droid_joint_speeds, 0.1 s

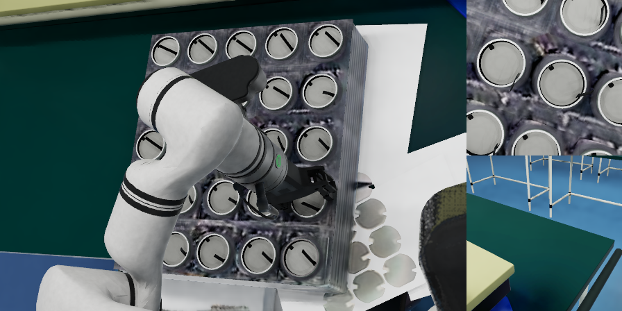R joints 12 116 -44 -115 -132 -92 147, 430 -317 200, 79 23 -58, 28 -96 1, 62. L joints -39 -88 104 104 119 113 -228, 285 228 94, 1 0 -100, -3 -100 0, 47. Camera -5 1 936, 39 32 -87, -20 -89 -42

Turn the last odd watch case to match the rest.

[0.00, 0.00, 0.00, 0.00, 0.00, 0.00, 0.00, 0.00, -0.01, -0.02, -0.08, -0.08, -0.01, 0.04, -1.68, 0.41]
